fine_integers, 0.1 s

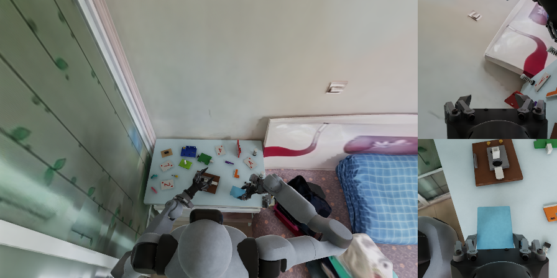R 405 -176 52, 13 50 -85, 93 -36 -6, 63. L 481 7 178, 74 -67 6, -35 -45 -82, 79. Camera -103 -24 1396, 56 3 -83, 3 -100 -2
40547,-17632,5168,-22587,-15232,-5758,6270,48136,728,17795,-13443,15475,-21566,7947

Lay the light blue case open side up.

41166,-18544,8148,-22206,-14496,-5478,4882,48328,-547,17864,-12145,15973,-21497,7861
